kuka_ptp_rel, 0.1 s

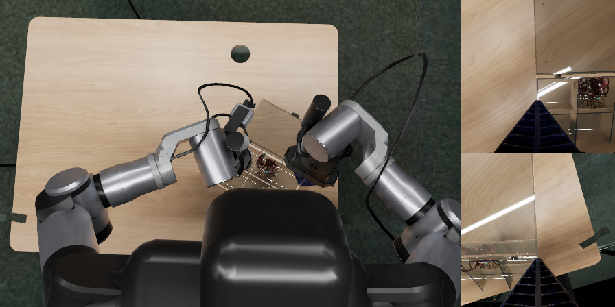R joints -30 -32 40 -93 -51 91 -18, 238 -140 74, -19 10 -98, -47 -88 0, 2. L joints -38 26 -59 -97 30 77 49, 305 25 75, 20 -16 -97, -47 -88 5, 3. Camera 90 21 1403, 16 0 -99, 3 -100 0

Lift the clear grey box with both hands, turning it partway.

R: PTP_REL {A1 1.26, A2 -0.58, A3 0.39, A4 -2.10, A5 0.37, A6 -1.28, A7 4.62}
R: GRIP(0.0)
L: PTP_REL {A1 -1.32, A2 0.32, A3 -0.36, A4 1.38, A5 1.66, A6 -1.44, A7 4.03}
L: GRIP(0.0)
